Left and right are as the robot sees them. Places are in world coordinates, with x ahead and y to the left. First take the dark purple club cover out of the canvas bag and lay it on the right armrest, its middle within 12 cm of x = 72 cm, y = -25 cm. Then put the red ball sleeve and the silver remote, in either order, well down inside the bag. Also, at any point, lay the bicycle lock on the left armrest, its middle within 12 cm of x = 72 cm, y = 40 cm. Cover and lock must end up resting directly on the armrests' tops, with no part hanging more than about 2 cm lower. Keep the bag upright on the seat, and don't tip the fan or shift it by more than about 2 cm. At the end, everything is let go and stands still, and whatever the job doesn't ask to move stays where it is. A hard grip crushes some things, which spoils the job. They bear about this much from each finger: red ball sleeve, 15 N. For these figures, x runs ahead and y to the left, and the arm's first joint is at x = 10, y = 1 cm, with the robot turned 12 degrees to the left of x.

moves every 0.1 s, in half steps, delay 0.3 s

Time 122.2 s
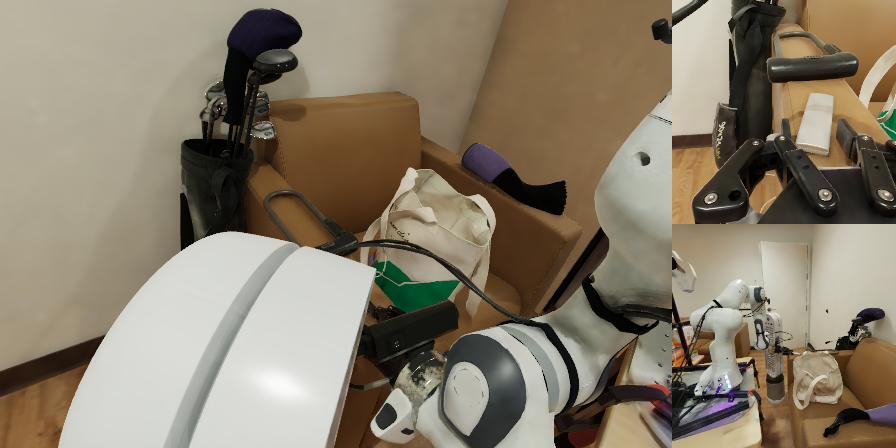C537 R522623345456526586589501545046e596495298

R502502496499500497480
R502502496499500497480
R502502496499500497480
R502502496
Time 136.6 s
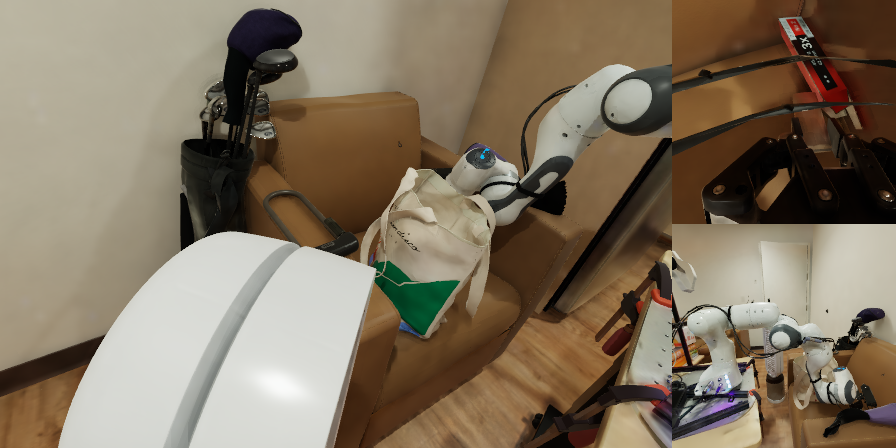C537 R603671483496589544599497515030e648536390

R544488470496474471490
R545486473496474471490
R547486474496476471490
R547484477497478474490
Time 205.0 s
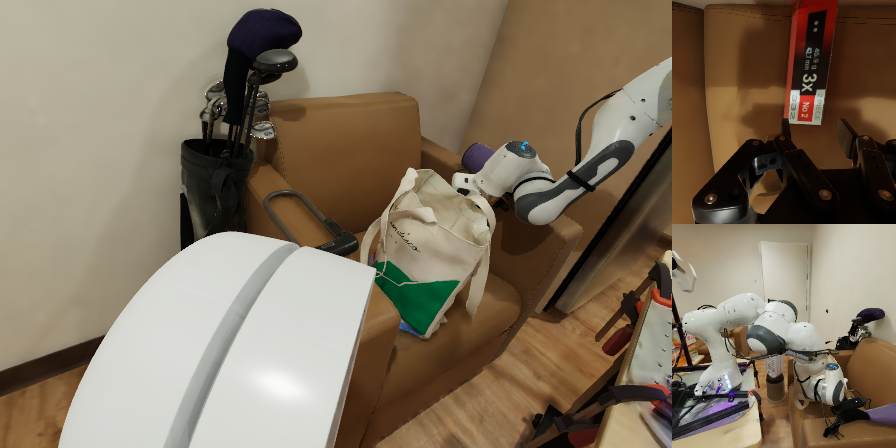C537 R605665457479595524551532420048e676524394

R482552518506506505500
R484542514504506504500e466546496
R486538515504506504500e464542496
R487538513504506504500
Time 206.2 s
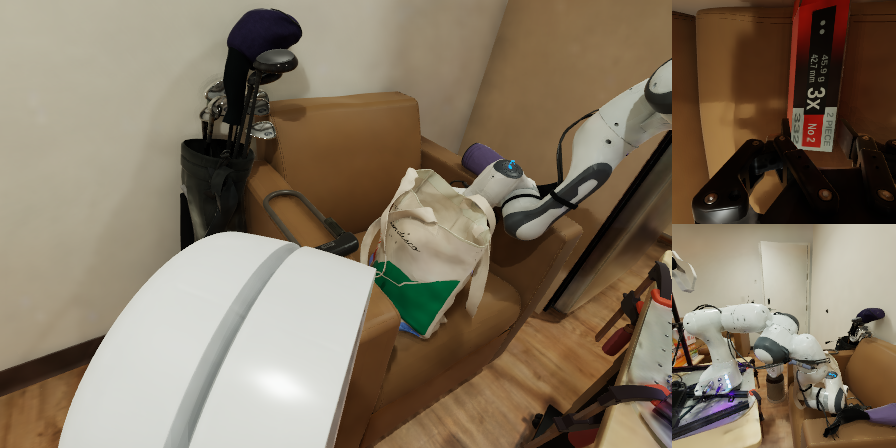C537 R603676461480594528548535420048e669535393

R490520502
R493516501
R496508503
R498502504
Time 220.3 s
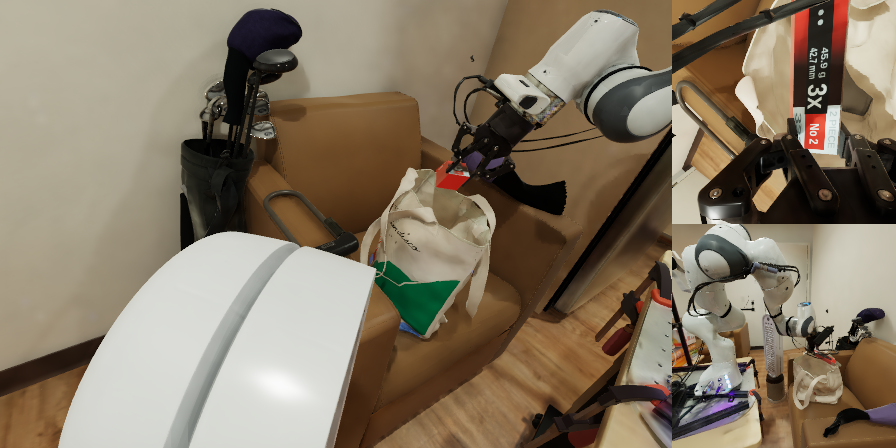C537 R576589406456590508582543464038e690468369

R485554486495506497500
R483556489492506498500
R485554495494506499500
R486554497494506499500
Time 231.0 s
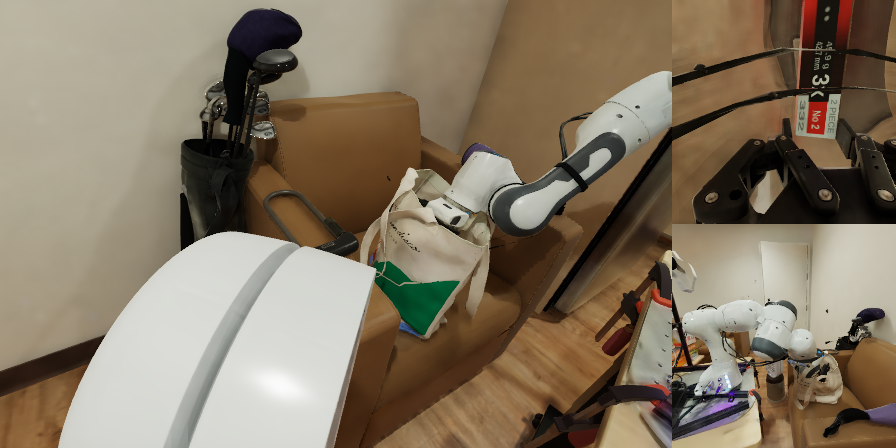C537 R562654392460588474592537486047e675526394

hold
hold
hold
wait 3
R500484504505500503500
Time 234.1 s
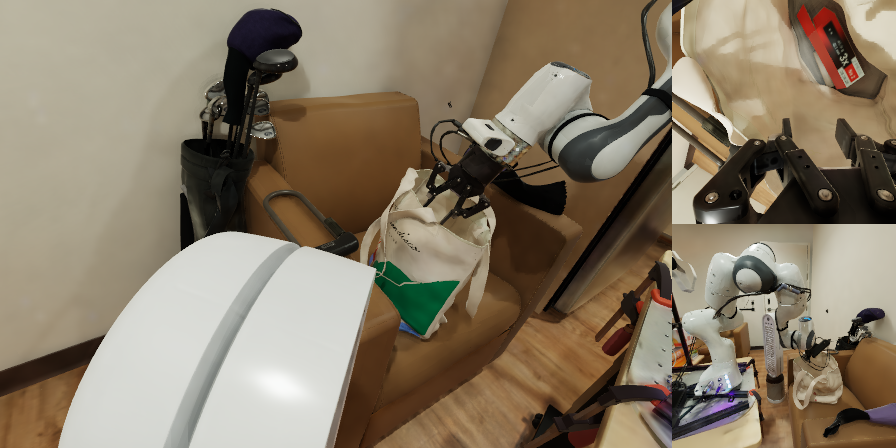C537 R567606399456590502580540456047e675476378

R559374512519492489500
R556382513517492488500
R551390514514494489500
R538426513509494491500
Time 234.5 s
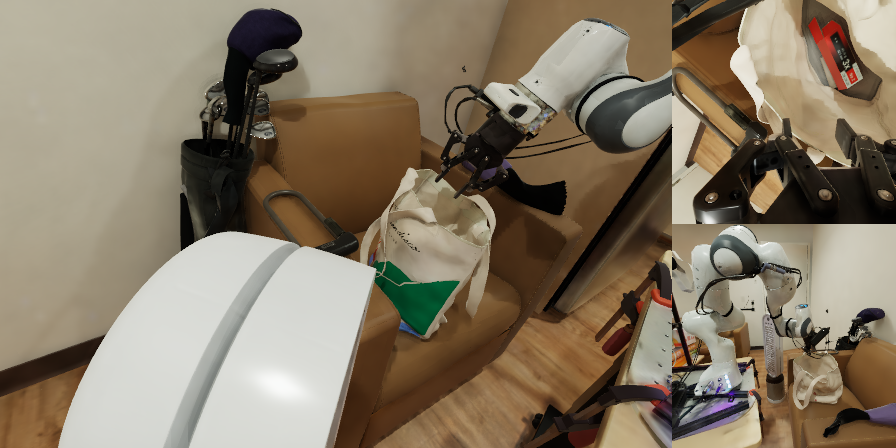C537 R571588400455589507581544461047e684465368

R526456511504494496500e546496471
R518478509502496496500
R511484510
R507482513
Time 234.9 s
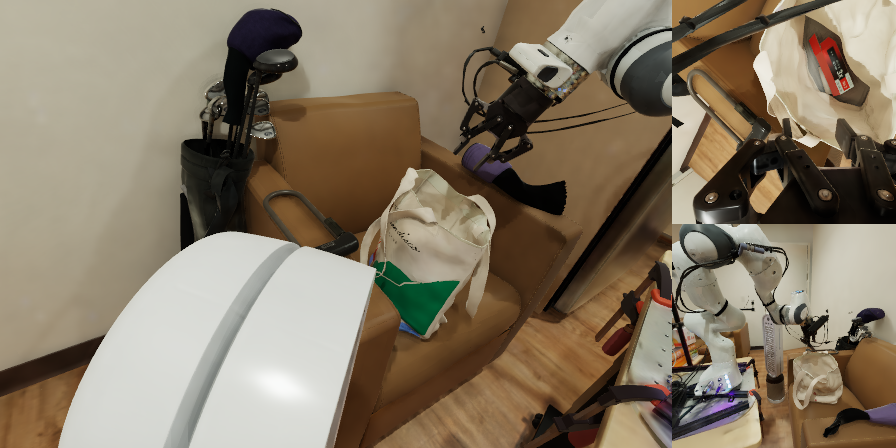C537 R576574400459590513583543465047e693459357

R506480514
R505482516
R503486513
R498492508
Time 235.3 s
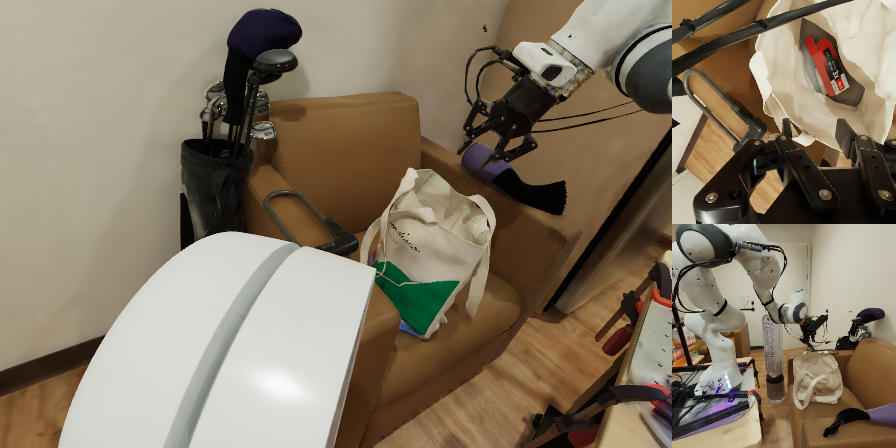C537 R577574400460591513584542466047e694458355

R496494504
R495498502
hold
hold
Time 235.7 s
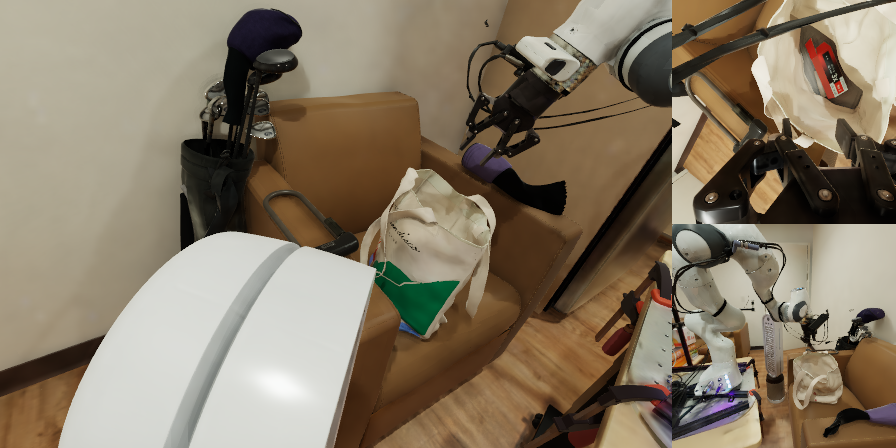C537 R578572401460591513584542467047e696458355

hold
hold
hold
hold
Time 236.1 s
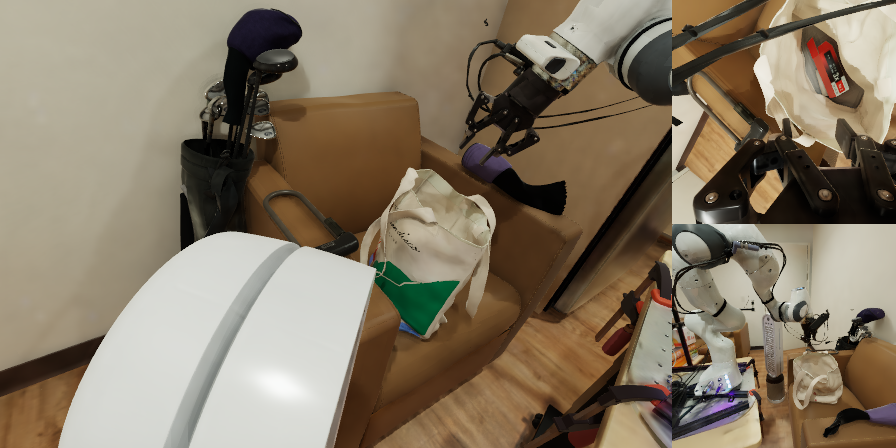C537 R578572401459590512584542467047e696459355

hold
hold
hold
hold
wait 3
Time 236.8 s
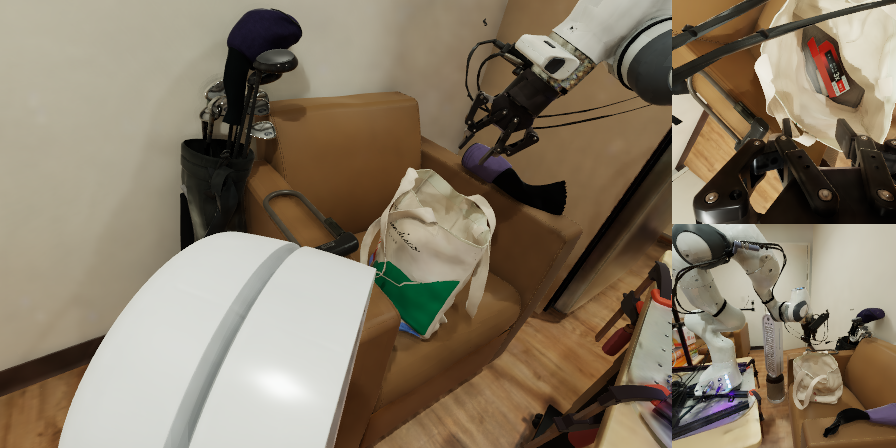C537 R577572401459591512584542467047e696459355

hold
hold
hold
hold
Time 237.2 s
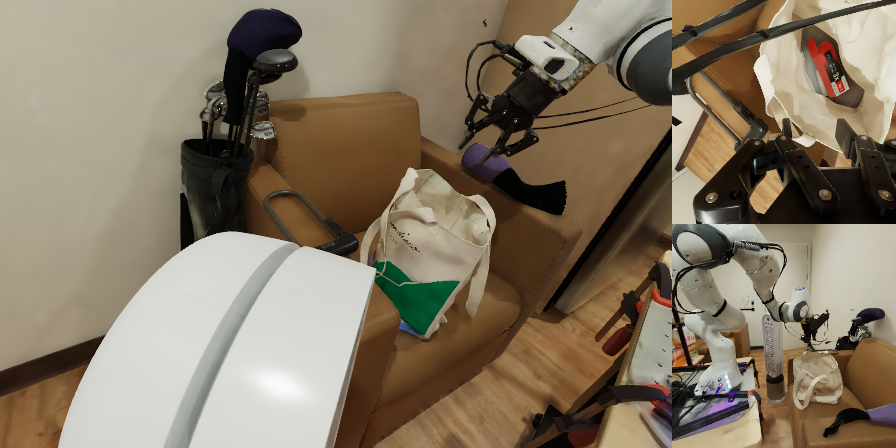C537 R577572401459591512584542467047e696459355

done
